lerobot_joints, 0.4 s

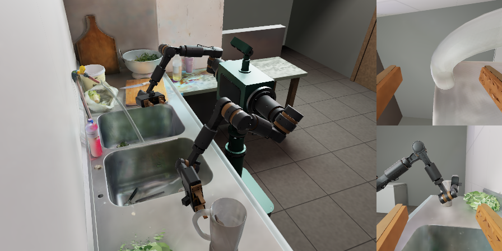R joints 9 92 100 63 89 97 -143, 502 -5 542, -15 96 25, 99 15 0, 51. L joints -37 79 93 -95 -73 94 -53, 528 682 515, 3 99 14, -10 15 -98, 59. Camera 787 1241 1271, -28 -77 -57, -94 34 0
{"right_j1.pos": 9.5, "right_j2.pos": 92.1, "right_j3.pos": 99.8, "right_j4.pos": 63.1, "right_j5.pos": 89.0, "right_j6.pos": 96.8, "right_j7.pos": -142.7, "right_grip.pos": 71, "left_j1.pos": -36.8, "left_j2.pos": 79.0, "left_j3.pos": 92.8, "left_j4.pos": -95.2, "left_j5.pos": -73.2, "left_j6.pos": 94.5, "left_j7.pos": -53.0, "left_grip.pos": 82}

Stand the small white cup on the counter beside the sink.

{"right_j1.pos": 9.5, "right_j2.pos": 92.1, "right_j3.pos": 99.8, "right_j4.pos": 63.1, "right_j5.pos": 89.0, "right_j6.pos": 96.8, "right_j7.pos": -142.7, "right_grip.pos": 73, "left_j1.pos": -37.3, "left_j2.pos": 80.8, "left_j3.pos": 91.2, "left_j4.pos": -95.6, "left_j5.pos": -74.8, "left_j6.pos": 95.9, "left_j7.pos": -52.3, "left_grip.pos": 83}
